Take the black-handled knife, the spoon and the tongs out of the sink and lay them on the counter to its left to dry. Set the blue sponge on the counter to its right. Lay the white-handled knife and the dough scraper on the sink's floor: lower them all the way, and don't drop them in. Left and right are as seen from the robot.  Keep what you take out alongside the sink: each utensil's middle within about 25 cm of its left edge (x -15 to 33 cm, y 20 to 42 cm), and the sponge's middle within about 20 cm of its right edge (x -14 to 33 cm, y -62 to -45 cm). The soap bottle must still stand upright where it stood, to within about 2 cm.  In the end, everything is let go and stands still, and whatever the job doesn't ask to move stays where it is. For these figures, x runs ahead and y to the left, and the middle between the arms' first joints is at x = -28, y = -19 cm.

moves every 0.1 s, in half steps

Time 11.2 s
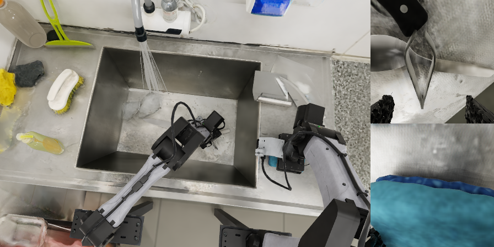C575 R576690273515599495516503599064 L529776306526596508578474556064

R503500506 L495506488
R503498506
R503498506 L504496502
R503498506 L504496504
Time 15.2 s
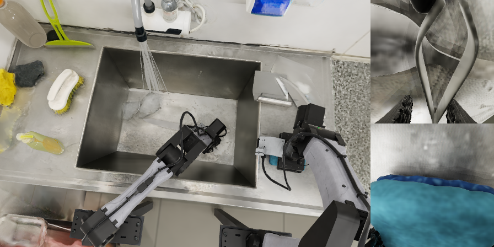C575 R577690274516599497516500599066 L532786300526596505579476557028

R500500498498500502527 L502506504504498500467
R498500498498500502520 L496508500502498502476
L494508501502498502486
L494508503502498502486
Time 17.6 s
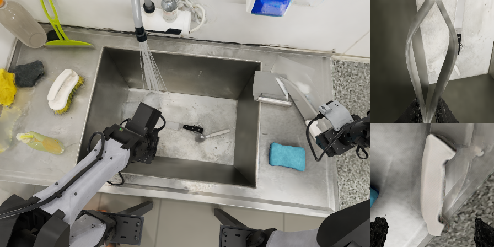C575 R605675287509599514585485550076 L470686282510598514522484596014

R507530509502506502500 L327388385486458521490
R507526507 L330398381488462519490
R505516506 L337404382490466517490
R504506504 L348412397497474512490
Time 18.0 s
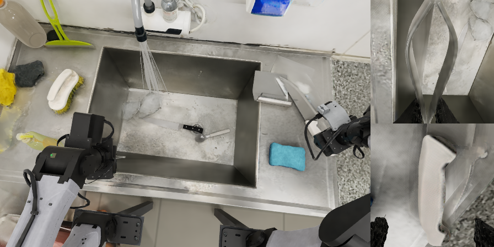C575 R605678288508599514587486548076 L443669271501599517494484598014

L360416416505480512490
L375442429505486508490
L390462440504494504490
L389474452510496501490
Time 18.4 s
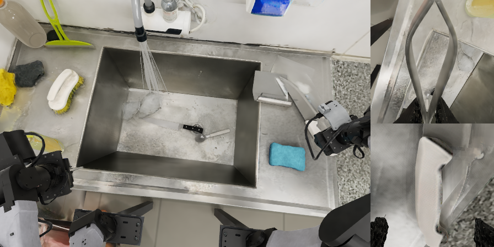C575 R606678289509598515587485547076 L419660261493598519473480594014

L384474464518496502490
L355482477525486506490
L328490490529480509490
L307508522529472511490
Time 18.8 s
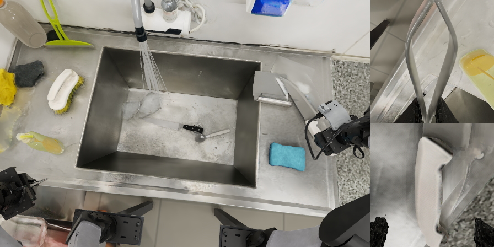C575 R606678289509598515587485547076 L396661253494598521452479585014

L294518549530466515490
L320532591524468516490
L342542617519464514490
L389550629513472511490
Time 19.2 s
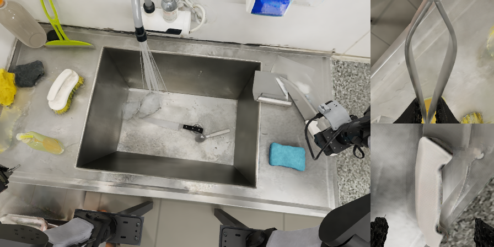C575 R606678289509598515587485547076 L372672264493597525439476576014

L426554631509480507490
L453550601505488508490
L465548574503490510490
L469538539503492512490
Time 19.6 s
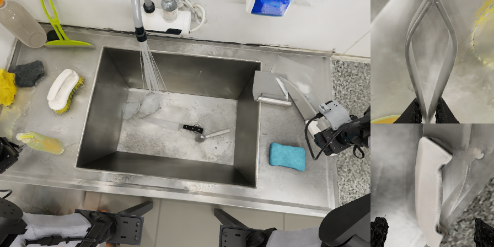C575 R606678289509598515587485547076 L368684280496597525436478574014

L474530522503494512490
L479522510503496510490
L488524501501498508490
L496524496
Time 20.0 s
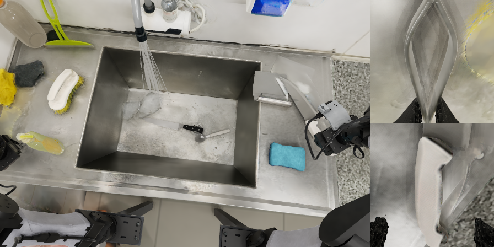C575 R606678289509598515587485547076 L366688283494596526435476572014

L501522492
L499512494
L497506494
L497504494
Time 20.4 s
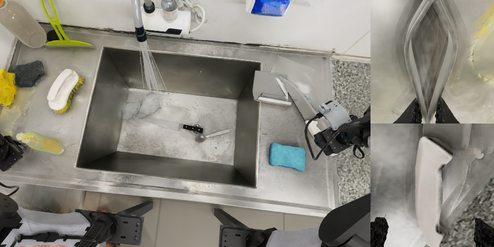C575 R606678289509598515587485547076 L366690282493596526435476572014

L497504494
L499504494
L499504494
L499504494
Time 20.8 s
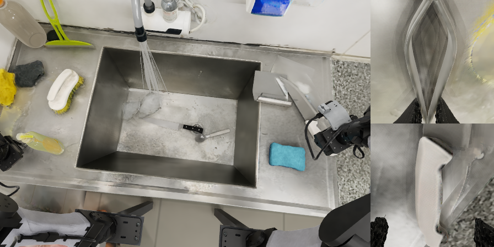C575 R606678289509598515587485547076 L366690283493596527436475572014

L501504492
L501502492
L501502492
L501500492
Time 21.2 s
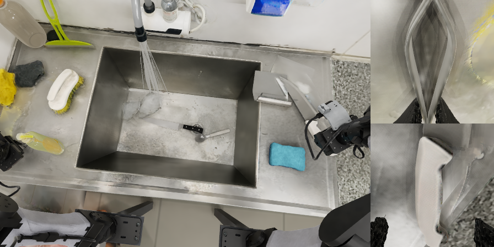C575 R606678289509598515587485547076 L366690283492596527436474572014

L501500492
L498482496498500504490
L494464501501500506490
L494464501501500506526
L494464501501500508526
L494464503501500508521
